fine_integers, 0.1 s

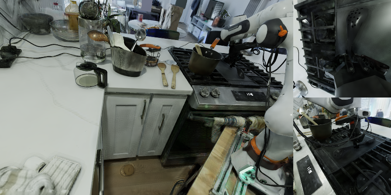R 333 -630 46, -33 -15 -93, 61 72 -34, 12. Camera 225 620 447, 43 -65 -63, -74 -65 16
33277,-62982,4629,-10222,-26674,3872,1231

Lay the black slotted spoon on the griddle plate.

32973,-64410,4315,-10246,-26591,4501,0
